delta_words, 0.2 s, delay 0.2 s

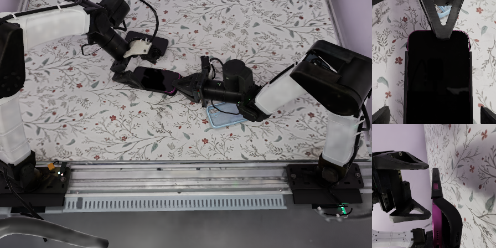R -13 708 448, -93 23 29, 22 97 -8, 8. L -102 707 486, 63 74 -22, -32 -1 -95, 94. Camera 798, 2 91 42, 100 -2 0

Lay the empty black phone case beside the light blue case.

R close 8 L right 7 down 18 near 6 tipaway 0 open 1
